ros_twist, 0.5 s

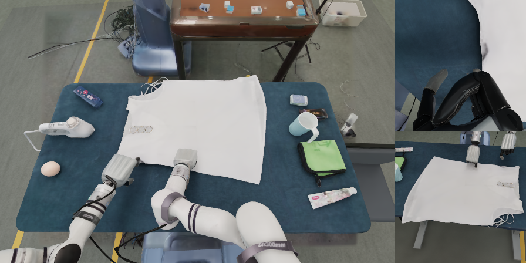R 394 52 18, -19 40 -90, 96 -13 -26, 8, tips -14 99 111, -31 109 138, -28 70 86, -43 79 73, -62 80 69. L 368 229 77, -6 -31 -95, 97 -25 2, 43, tips 20 90 123, 43 125 145, 33 78 77, 44 84 63, 57 82 49. Camera 261 -30 745, 38 1 -93, -2 -100 -2

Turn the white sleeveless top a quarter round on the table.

right_twist: {linear: {x: 0.013, y: 0.017, z: 0.000}, angular: {x: 0.01, y: 0.02, z: -0.07}}
right_gripper: {position: 0.000}
right_thumb: {thumb_x: 0.000, thumb_y: 0.000, thumb_z: 0.000}
right_index: {index_x: 0.000, index_y: 0.000, index_z: 0.000}
right_middle: {middle_x: 0.000, middle_y: 0.000, middle_z: 0.000}
right_ring: {ring_x: 0.000, ring_y: 0.000, ring_z: 0.000}
right_little: {little_x: 0.000, little_y: 0.000, little_z: 0.000}
left_twist: {linear: {x: 0.003, y: -0.010, z: -0.013}, angular: {x: 0.03, y: 0.03, z: 0.00}}
left_gripper: {position: 0.040}
left_thumb: {thumb_x: 0.000, thumb_y: 0.000, thumb_z: 0.000}
left_index: {index_x: 0.000, index_y: 0.000, index_z: 0.000}
left_middle: {middle_x: 0.000, middle_y: 0.000, middle_z: 0.000}
left_ring: {ring_x: 0.000, ring_y: 0.000, ring_z: 0.000}
left_little: {little_x: 0.000, little_y: 0.000, little_z: 0.000}
